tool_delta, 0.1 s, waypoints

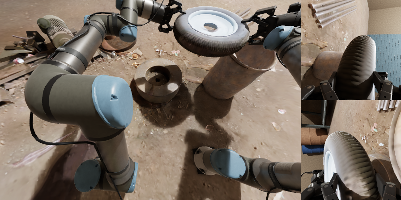R 435 331 533, -69 49 54, 38 87 -31, 74. L 155 336 623, 92 36 16, 35 -93 8, 74. Camera 772, -1 90 44, 100 1 0

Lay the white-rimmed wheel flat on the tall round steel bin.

R514508479500503499490 L492511522499498502490
